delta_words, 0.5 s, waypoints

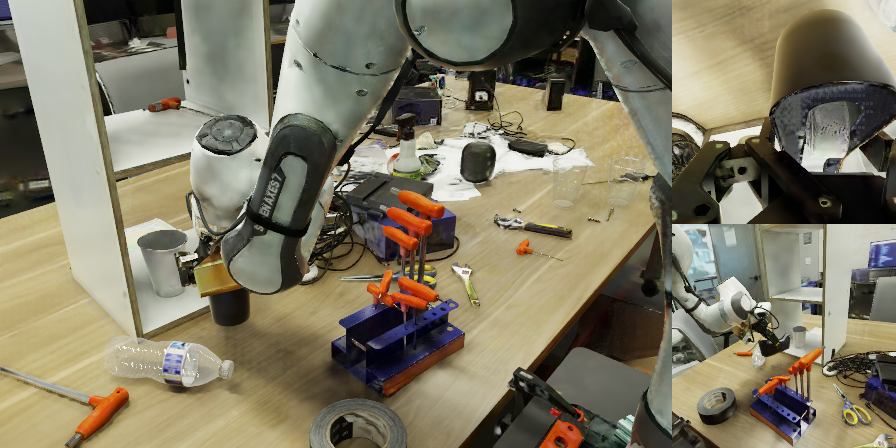R -183 509 802, -16 88 44, -92 2 -38, 60. Camera 634, 0 45 89, 100 0 0

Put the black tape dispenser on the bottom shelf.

R left 17 down 29 away 130 tipaway 2 ccw 4 tipleft 1 close 41
